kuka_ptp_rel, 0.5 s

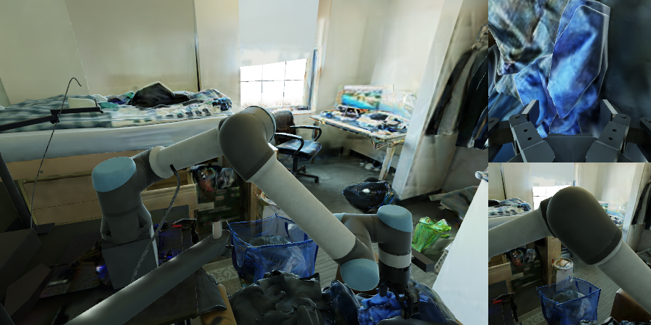R joints -221 -24 65 -142 -95 -30, -462 -700 799, -19 -9 -98, -96 21 17, 73. Camera -711 -129 1434, 85 -35 -39, -38 -93 0

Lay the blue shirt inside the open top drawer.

PTP_REL {A1 0.00, A2 0.62, A3 -0.49, A4 -0.13, A5 0.00, A6 0.00}
GRIP(73.2)
